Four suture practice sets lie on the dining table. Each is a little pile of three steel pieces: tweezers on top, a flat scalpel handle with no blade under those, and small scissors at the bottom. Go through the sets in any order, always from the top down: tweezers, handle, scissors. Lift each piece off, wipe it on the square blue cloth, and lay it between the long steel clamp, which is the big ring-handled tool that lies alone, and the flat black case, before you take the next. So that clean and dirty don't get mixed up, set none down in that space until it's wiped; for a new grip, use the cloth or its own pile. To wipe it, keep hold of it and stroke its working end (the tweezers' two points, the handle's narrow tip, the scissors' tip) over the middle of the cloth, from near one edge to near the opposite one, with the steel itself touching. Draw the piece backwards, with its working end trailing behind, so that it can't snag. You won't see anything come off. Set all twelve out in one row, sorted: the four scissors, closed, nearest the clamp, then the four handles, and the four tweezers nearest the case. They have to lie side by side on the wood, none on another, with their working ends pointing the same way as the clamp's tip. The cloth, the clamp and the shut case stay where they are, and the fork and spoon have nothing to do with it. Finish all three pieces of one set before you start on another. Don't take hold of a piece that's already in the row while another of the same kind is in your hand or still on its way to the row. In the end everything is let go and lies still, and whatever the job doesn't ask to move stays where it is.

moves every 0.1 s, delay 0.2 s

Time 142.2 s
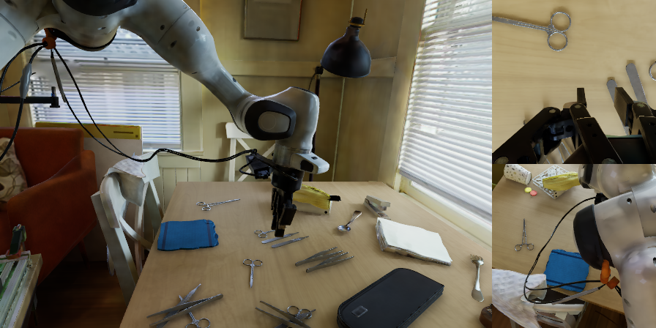C516 R521593426488599496489503599030e429469399

R480494486503531497500
R480494486502531497500
R480495486502532497500
R480495486502532497500
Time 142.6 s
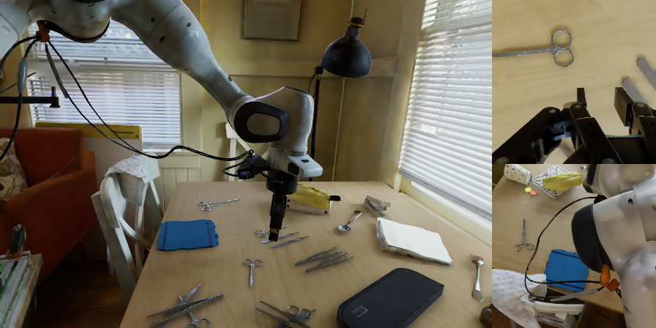C516 R519593421491600499517503598030e426465398

R480495486502532497500
R480495486502532497500
R480495486502531497500e485479488
R481495486502531497500e486480488
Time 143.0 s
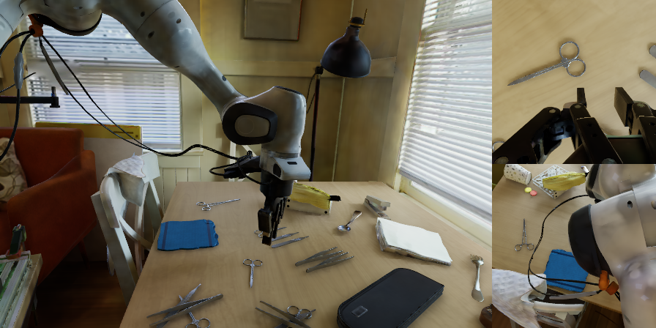C516 R516593416494600500545503589030e422462398

R481495486502532497500
R481494485502532498500
R481494486502532498500
R481495487501531498500
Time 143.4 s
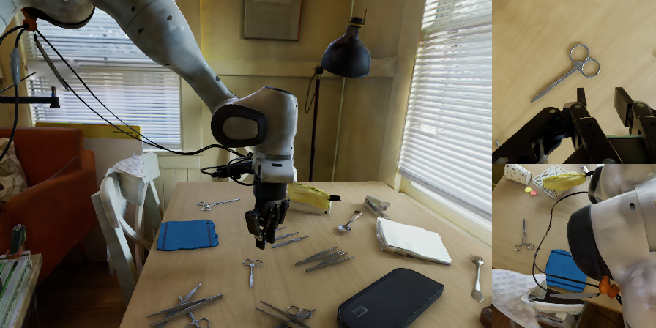C516 R513593411497600499568503573030e419459397

R482495488501531498500
R484503491501529498500
R485510494502527498500
R488509497502542498500
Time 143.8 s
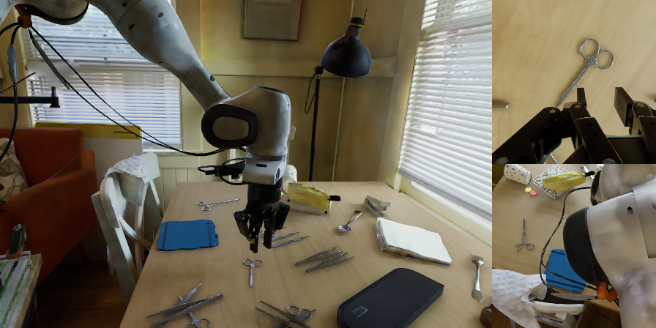C516 R510593406499600498586503552030e416457398

R492507498502558498500
R496513499501548498500
R498520500500531498500
R498526500500516499500
